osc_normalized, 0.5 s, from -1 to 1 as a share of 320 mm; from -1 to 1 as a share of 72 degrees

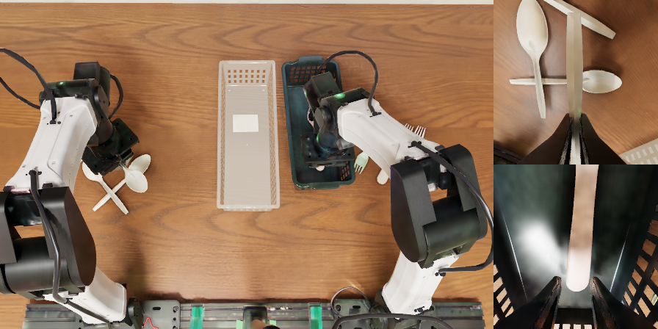R 326 -143 25, -3 0 -100, 5 -100 -1, 28. L 301 277 88, -6 -1 -100, 68 -73 -3, 8. Camera 25 31 888, 32 -1 -95, 0 -100 1

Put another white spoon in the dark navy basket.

[0.002, -0.040, 0.318, -0.003, 0.005, -0.106, 0.40, 0.053, -0.429, 0.033, -0.013, -0.066, -0.132, 1.00]
